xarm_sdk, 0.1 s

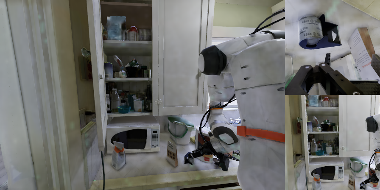R 338 -225 106, 70 25 -67, -16 97 19, 68. Camera 14 369 593, 85 -51 -11, -52 -86 -1
arm.set_servo_cartesian([338.5, -225.3, 106.1, 164.1, 45.8, 177.8])
arm.set_gripper_position(688)

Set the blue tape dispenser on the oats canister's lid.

arm.set_servo_cartesian([316.3, -242.6, 105.0, 162.5, 41.1, 169.5])
arm.set_gripper_position(744)
